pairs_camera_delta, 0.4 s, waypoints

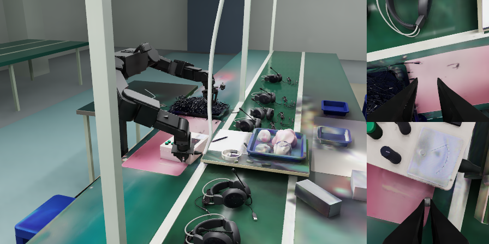R 1 183 1735, 3 72 70, 99 7 -11, 11. L 182 -122 2242, 23 95 21, -50 30 -81, 40. Camera 812, 0 -94 -34

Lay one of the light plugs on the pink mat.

R: position x=+11 y=-85 z=+2 rotation rx=-0.2 ry=+0.8 rz=-1.1 grip=-6 | L: position x=+0 y=+0 z=+0 rotation rx=+0.0 ry=+0.0 rz=+0.1 grip=-1
